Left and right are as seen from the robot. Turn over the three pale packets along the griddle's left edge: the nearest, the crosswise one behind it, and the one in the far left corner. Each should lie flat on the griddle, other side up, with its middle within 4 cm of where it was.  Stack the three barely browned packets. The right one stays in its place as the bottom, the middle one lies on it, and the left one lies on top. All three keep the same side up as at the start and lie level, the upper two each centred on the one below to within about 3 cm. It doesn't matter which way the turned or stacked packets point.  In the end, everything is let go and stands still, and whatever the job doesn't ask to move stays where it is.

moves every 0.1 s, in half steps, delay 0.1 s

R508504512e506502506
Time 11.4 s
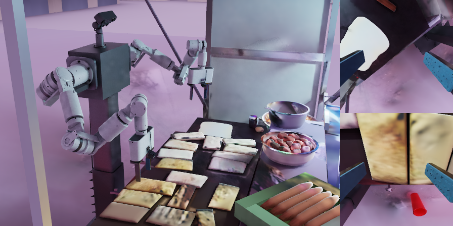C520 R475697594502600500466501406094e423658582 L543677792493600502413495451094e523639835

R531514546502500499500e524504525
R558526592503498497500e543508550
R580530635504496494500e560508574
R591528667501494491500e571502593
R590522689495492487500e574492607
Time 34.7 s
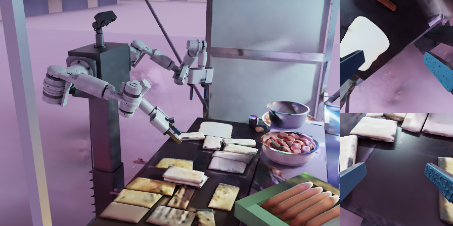C520 R514696688570571502500503400093e457632618 L543677793493600502413495451094e523639835

R497504529
R497504529501498497500
R497504529501496496500
R497504529
R497504529499496498500e495524521
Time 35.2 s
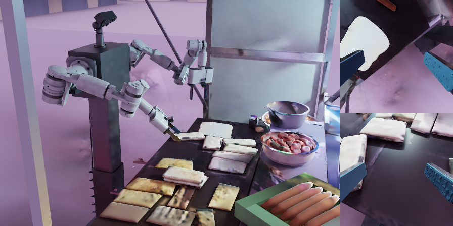C520 R514697695572569504503503400093e457634624 L543677793493600502413495451094e523639835

R497504529e492528520
R497506529501498497500
R497504529501496496500
R497504529
R497504529499496498500
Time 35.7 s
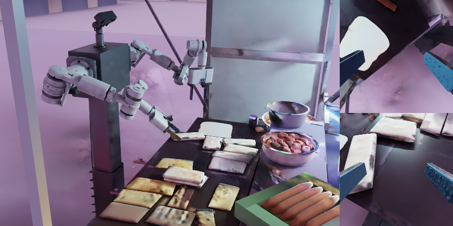C520 R514698703574567506506502400093e456639630 L543677793493600502413495451094e523639835

R497504529499496496500e490526520
R497504529e487532522
R497506529501498497500
R498504530501496497500
R497504529499496496500
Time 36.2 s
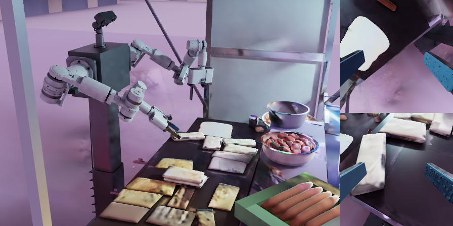C520 R513700710576565508509502400093e454644635 L543677793493600502413495451094e523639835

R497504527e487526522
R498502518e485528512
R499504515502498499500
R498504518
R498504520499498498500
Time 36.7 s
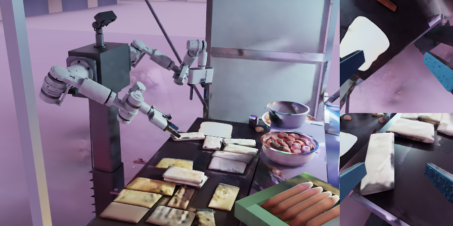C520 R513700715577564509511501401093e452648640 L543677793493600502413495451094e523639835

R498504518e486524514
R497502516499498498500e482528510
R499504515
R498502513501498497500
R498502513
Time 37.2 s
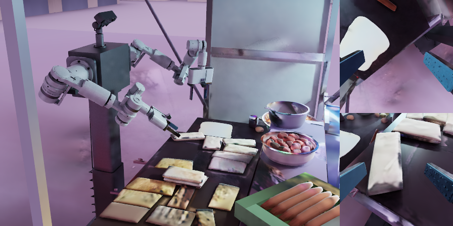C520 R512701719578562510513500401093e449652643 L543677793493600502413495451094e523639835

R500502511e486520509
R500502511e484524508
R499502509500498500500
R498502507
R498502507
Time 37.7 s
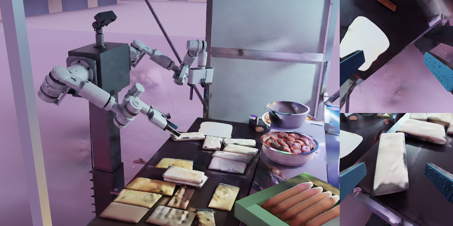C520 R512702722578562511514500401093e447655645 L543677793493600502413495451094e523639835

R500500506e486518507
R500500506e483522506
R498502505
R499502504499500498500
R499502504
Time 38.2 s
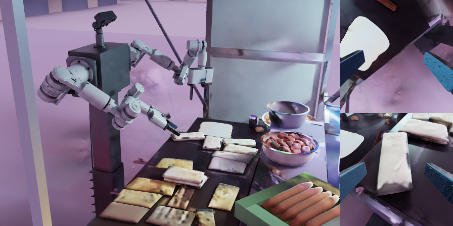C520 R512702724578561512515500401093e445658646 L543677793493600502413495451094e523639835

R500500506
R499500504e486518503
R499500504e482522504
R498502507502498499500
R499502504
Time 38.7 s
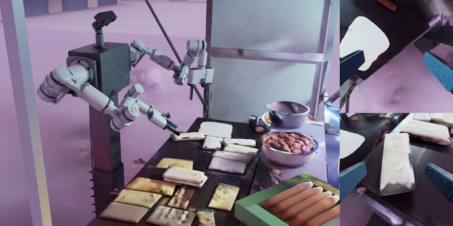C520 R512702725578561512515500401093e443660648 L543677793493600502413495451094e523639835

R499502504
R499500504
Re489512504
Re489512504
hold
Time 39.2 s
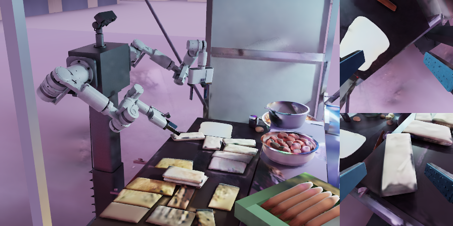C520 R512702726579561513516500401093e442661648 L543677793493600502413495451094e523639835

hold
hold
R504510494500500489492
R507520489503498478492
R504522488503498480492
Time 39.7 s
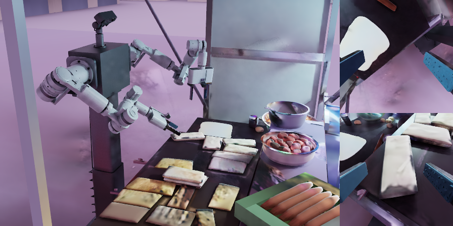C520 R513703726582556513516500401088e440663648 L543677793493600502413495451094e523639835

R501524491501498491495
R499526498e472528499
R500528500e470528504
R498520501
R500512500
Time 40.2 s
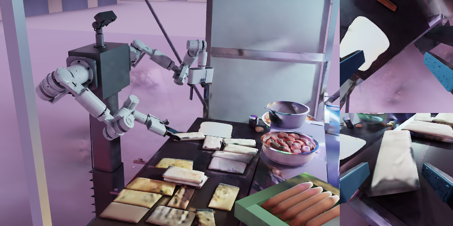C520 R513709724585550515517500402083e434670645 L543677792493600502413495451094e523639835

R500510500
R500508500500502500492e487512505
R500502500500502500492e489510504
R500500500500500500483
R500500500500500500483
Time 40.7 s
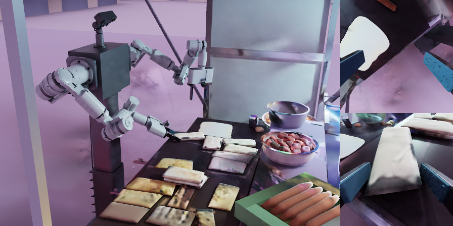C520 R513711724585550514516500401073e433671645 L543677792493600502413495451094e523639835

R500500500500500500483
R500500500500500500483
R500500500500500500483
R500500500500500500483
R500500500500500500492
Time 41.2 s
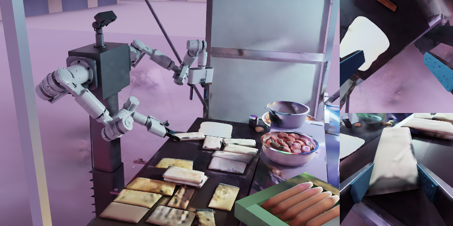C520 R513711724585550514516500401060e433671645 L543677792493600502413495451094e523639835

R500500500500500500492
R502488499500500500492
R503476501
R503472501
R504472501
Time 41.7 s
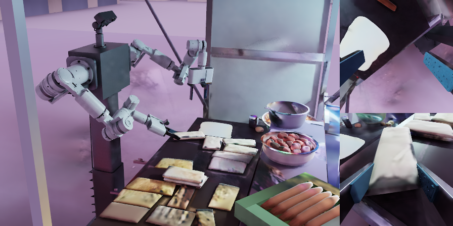C520 R513709724585551514516500401060e433671645 L543677792493600502413495451094e523639835

R504480501e492506503
R506480500501500497490e488510502
R507478502501500496490
R509474501500500494490
R509472501502500493490
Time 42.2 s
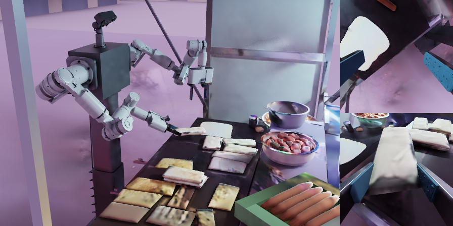C520 R514703724586549514516500401060e433671646 L543677792493600502413495451094e523639835

R510472503
R509478501501500496490
R509476501501500496490e492506503
R509472501501500496490e493506505
R509472501502500495490
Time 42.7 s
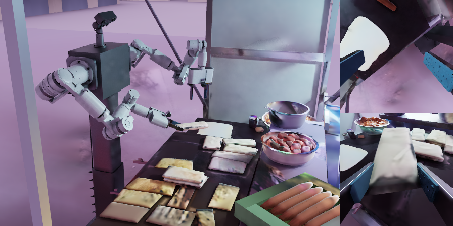C520 R517696725588545515517499401060e434670646 L543677792493600502413495451094e523639835

R509472501502500493490
R509472501502500493490
R509478501
R510478503501500496490
R510474503500500494490
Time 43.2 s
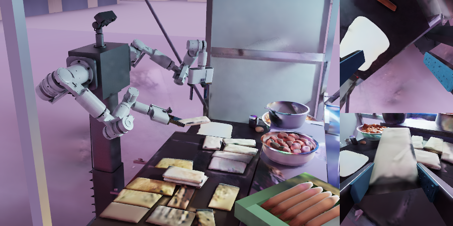C520 R519690725590541515516500401060e434670646 L543677792493600502413495451094e523639835

R509472501502500493490
R509472501502500493490e495502504
R509472501e496502506
R507478502501500496490
R504488501
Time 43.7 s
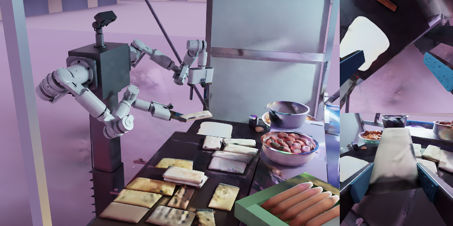C520 R521683725592536515516500401060e435669647 L543677792493600502413495451094e523639835

hold
hold
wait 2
R500500500459484493490
R500500500417470487490
R502498499405466483490
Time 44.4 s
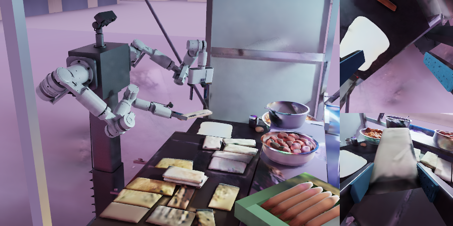C520 R522682725592535515524478406060e438666646 L543677792493600502413495451094e523639835

R501496502405464483490
R502496499405464483490
R503496501407466482490e534448501
R503496501407466482490e525458504
R500498500405464485490
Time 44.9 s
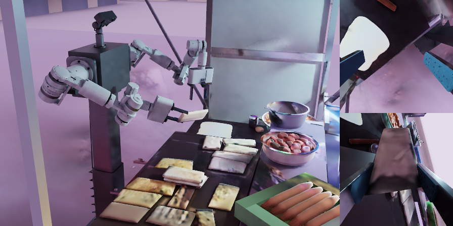C520 R522682726593534515537412471060e449651645 L543677792493600502413495451094e523639835

R502498499405464483490
R502498499407466482490e496508499
R500500500407466484490e494512500
R500502500407466484490
R499502498407466484490
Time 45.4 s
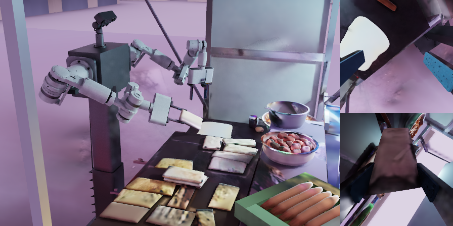C520 R522681726593534516517424563060e451649645 L543677792493600502413495451094e523639835

R499500498407466484490
R500500500407466484490e494510500
R500500500407466484490e494512500
R500512500448482491490
R500524500489496498490
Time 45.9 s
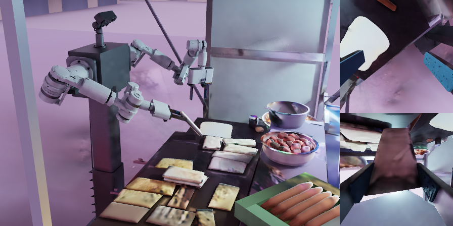C520 R522682726593534516484497599060e450649645 L543677792493600502413495451094e523639835

R500524500
R491522499499500504505e480534497
R482520498499500509500e477538495
R479522495500500511500
R479522495500500511500
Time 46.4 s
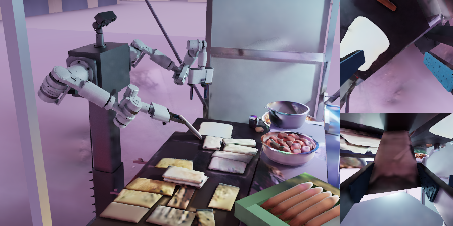C520 R520687726592537516482500598060e447655645 L543677792493600502413495451094e523639835

R486514496498500507500
R487516498498500507500e484522502
R484522497497500510500e479528501
R481528494498502511500
R482526496500500511500
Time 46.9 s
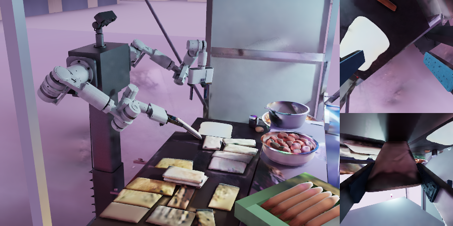C520 R516690725589544516483499598061e445658645 L543677792493600502413495451094e523639835

R482526498498500511500
R485526495498500511500
R486526496498500511500e484520502
R486528496497500510500e480524503
R486530496498500511500
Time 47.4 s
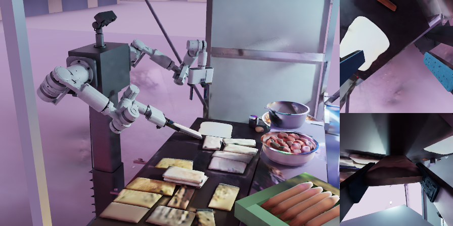C520 R512697724584552515482499598061e443661645 L543677792493600502413495451094e523639835

R489528498498500511500
R489528498498500511500
R490528497497500510500
R492530496499500509500e486516503
R493530498500500511500e484516503
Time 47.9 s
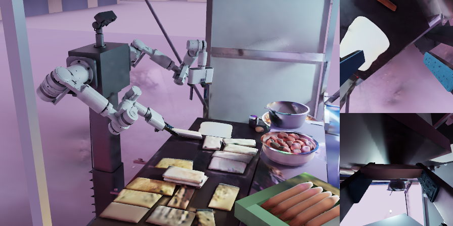C520 R509704724579560515482500598061e441663645 L543677792493600502413495451094e523639835

R493532498498500511500
R493530498497500510500
R495516498498500507515
R499504498499500503515
R500500500500500500508
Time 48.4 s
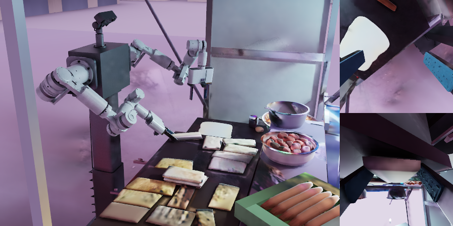C520 R508711723574566513482500598071e439665646 L543677792493600502413495451094e523639835

hold
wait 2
R500490500
R500476500
R500470500
R500472500
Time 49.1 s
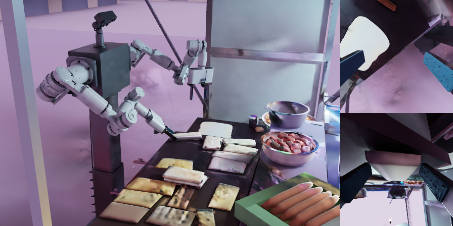C520 R508708723574566513482500598076e440664646 L543677792493600502413495451094e523639835

R500472500e500498506
R500484500e496504506
R496484499
R491478499
R489474500
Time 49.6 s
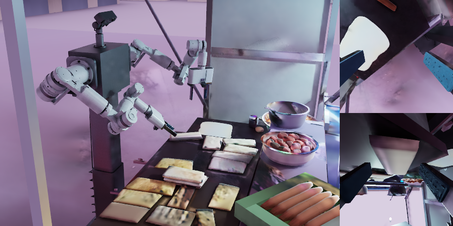C520 R507702723574566513482500598076e440663647 L543677792493600502413495451094e523639835

R489474498
R493484498
R494484500
R489478500
R489472498
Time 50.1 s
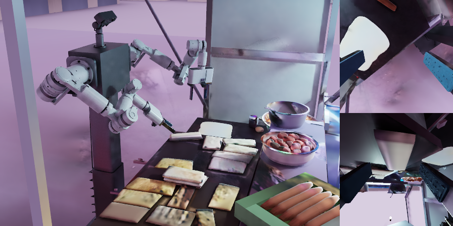C520 R505697722574566513483500598076e441662647 L543677792493600502413495451094e523639835

R489472498
R494484500
R498496501
hold
hold
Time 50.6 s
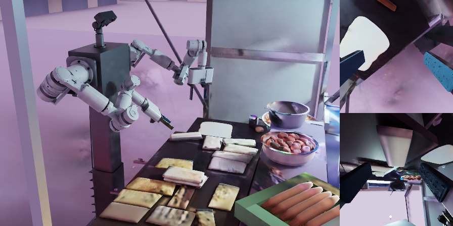C520 R503692722574566513482500598076e443660647 L543677792493600502413495451094e523639835

hold
R502498499499500498500e502498499
R512496498500498494500e507494489
R524492496499494485500e516486473
R536488494499490479500e524476460
R543486489498486475500e530468447
R547488483494482472500e533456437
R549490476494480472500e536444428
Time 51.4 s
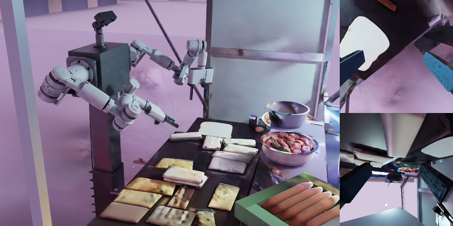C520 R511690721582554520474504596076e448654638 L543677792493600502413495451094e523639835

R547496466493476475500e535432420
R544504450490472478500e532418412
R541512430488472483500e527402408
R537520406483474489500e518390409
R531526379482476496500e508380408
